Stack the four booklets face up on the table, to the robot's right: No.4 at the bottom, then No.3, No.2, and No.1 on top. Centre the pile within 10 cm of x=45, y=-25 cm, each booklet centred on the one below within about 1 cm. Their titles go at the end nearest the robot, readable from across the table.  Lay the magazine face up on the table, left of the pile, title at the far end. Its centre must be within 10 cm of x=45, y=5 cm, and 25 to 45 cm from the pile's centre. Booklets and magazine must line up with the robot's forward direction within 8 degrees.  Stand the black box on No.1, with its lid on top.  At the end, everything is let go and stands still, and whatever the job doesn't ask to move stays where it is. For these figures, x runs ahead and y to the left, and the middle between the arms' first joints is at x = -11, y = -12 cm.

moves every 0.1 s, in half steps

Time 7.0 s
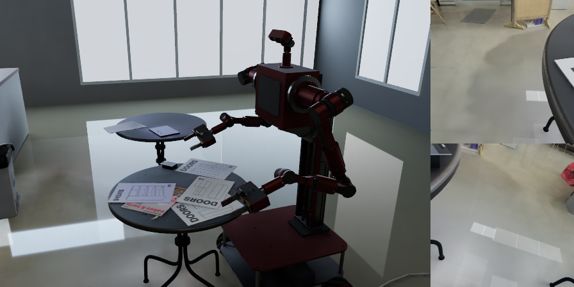C520 R459699794412537468457471585092e587683860 L511693587411532466465503594092e648694637

R488502487496508493500 L494506529502506496500
R476504468492516486500 L492516559503514492500
R460500444487526477500 L488516593505522487500
R448502431483534470500 L485516614503528486500
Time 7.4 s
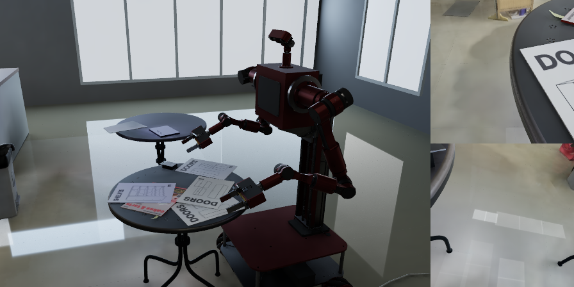C520 R454701787415548479467481592092e582690838 L509695602410538478477502597091e647694635

R447496421482540465500 L486514624505530487500
R450492416483542464500 L490510626505530487500
R457488415484542465495 L490504626503532489495
R464488416487542468495 L490502626502532490495
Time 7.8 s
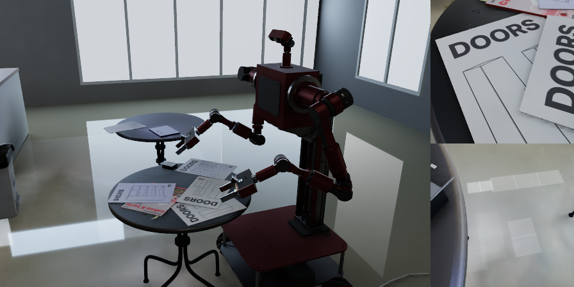C520 R445701774424565496491495599089e566692794 L506696625411545498498501600089e644695632

R472490417490544471500 L492502624500532492500
R478490411493546474500 L492500624500532492500
R485494410495548480500 L493500626502532490500
R492498412495550486500 L493500626500532492500
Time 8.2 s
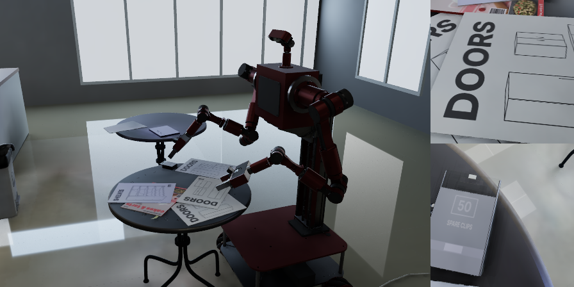C520 R440701756444580519532500595088e551676762 L505696655417552521525500597087e634697630

R497502432498538491500 L495504624498534491500
R496500452499524496500 L495508624498534489500
R497498476499512499500 L495518610495532488500
R498496491 L494526597493532490500
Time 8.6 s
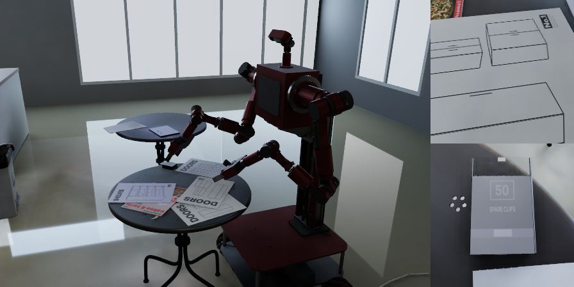C520 R440702748450583526546500589088e545669754 L504698677427558537546500589087e621698630

R497496497 L496530564493522490500
R497496497 L497530532493514493500e474500519
R497496497 L499524514496506496500e499502525
R497496497 L498518504
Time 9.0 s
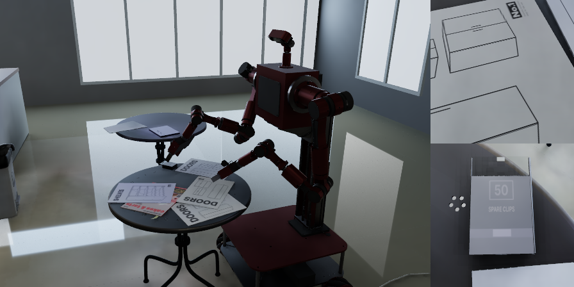C520 R440702748450583526546500589088e545669754 L504704687436563544557501582087e614698632

L500512500
L501506499
hold
hold
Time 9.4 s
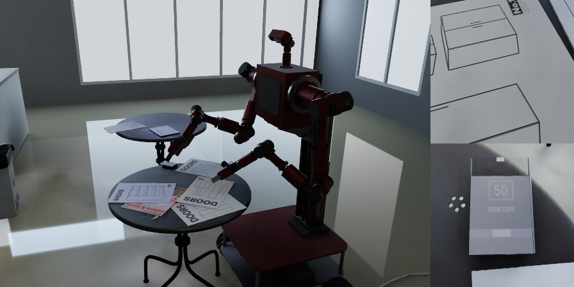C520 R440702748450583526547500589088e545669755 L504705687436563544557500582087e615698632

R491520505500500500489 L503528500
R483542511500498500489 L507552502
R478552515501498501491 L507550499
R477556513500500500494 L504540499
